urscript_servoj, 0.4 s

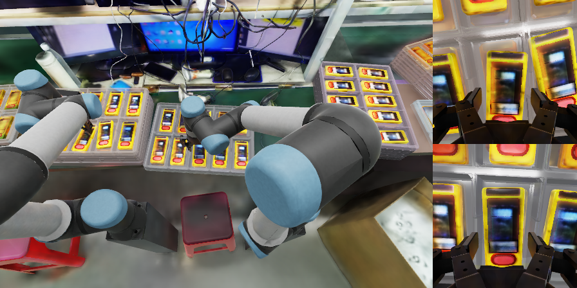R joints -148 -85 131 -136 -90 34, 274 26 66, 0 0 -100, -3 -100 0, 62. L joints -170 -100 132 -122 -90 19, 332 500 136, 0 -1 -100, -15 -99 1, 62. Camera -171 -40 925, 48 -1 -88, -3 -100 0
servoj([-2.5807, -1.4894, 2.2867, -2.3684, -1.5679, 0.5953]) # right
rq_move(68) # right
servoj([-2.9644, -1.7467, 2.2969, -2.1261, -1.5748, 0.3258]) # left
rq_move(68) # left

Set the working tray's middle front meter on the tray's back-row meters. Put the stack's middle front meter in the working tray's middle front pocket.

servoj([-2.5809, -1.4740, 2.2934, -2.3872, -1.5679, 0.5945]) # right
rq_move(69) # right
servoj([-2.9622, -1.7318, 2.3073, -2.1464, -1.5753, 0.3275]) # left
